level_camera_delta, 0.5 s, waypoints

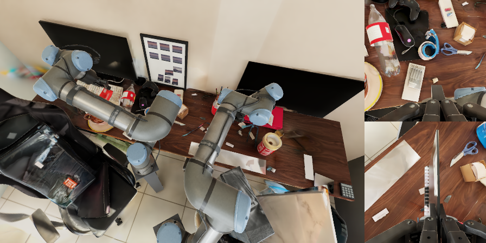R 260 858 533, -43 89 15, -44 -35 83, 4. L -403 747 647, 37 90 23, 90 -28 -34, 0. Camera 1194, 0 86 50, 100 0 0

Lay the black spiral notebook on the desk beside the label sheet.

R432524498503460513496 L500500500500500500499
